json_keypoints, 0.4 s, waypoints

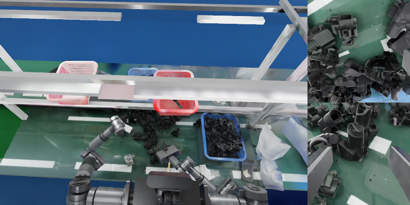R 427 23 99, 72 44 -54, 50 -87 -4, 47. L 498 273 176, 21 -14 -97, 44 90 -3, 80. Camera -88 47 1424, 57 3 -82, 6 -100 0
{"right": {"points": [340.6, -29.6, 163.4, 410.2, 52.2, 100.2, 443.6, -6.0, 97.3]}, "left": {"points": [472.8, 289.9, 291.9, 520.4, 317.7, 174.2, 476.2, 228.2, 177.6]}}

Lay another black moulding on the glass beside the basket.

{"right": {"points": [396.6, 15.7, 118.4, 468.3, 96.5, 56.6, 499.8, 38.9, 52.8]}, "left": {"points": [472.7, 289.7, 291.7, 520.4, 317.7, 174.1, 476.0, 228.2, 177.3]}}
